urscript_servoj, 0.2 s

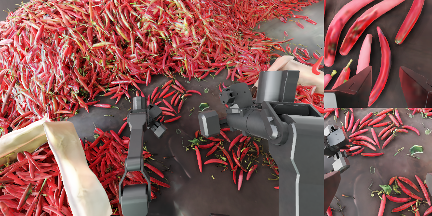R joints -32 80 109 -80 -17 -16, 287 -262 365, 67 -8 -74, -16 -99 -4, 86. L joints -23 142 123 -44 22 46, 507 -150 49, 23 -51 -83, -95 -29 -8, 27. Camera 149 1 753, 50 -26 -83, -46 -89 0
servoj([-0.5652, 1.3952, 1.9022, -1.3876, -0.2945, -0.2780]) # right
rq_move(0) # right
servoj([-0.4089, 2.4800, 2.1501, -0.7754, 0.3823, 0.7965]) # left
rq_move(173) # left

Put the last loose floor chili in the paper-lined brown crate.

servoj([-0.4232, 2.5761, 2.1958, -0.7343, 0.3914, 0.8167]) # left
rq_move(172) # left
